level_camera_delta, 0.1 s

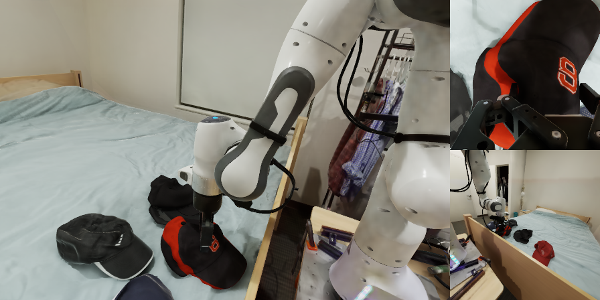R -8 500 469, 0 100 -6, 10 -6 -99, 82. Camera 589, 4 43 90, 99 -10 0

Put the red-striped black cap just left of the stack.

R502499499500500500465
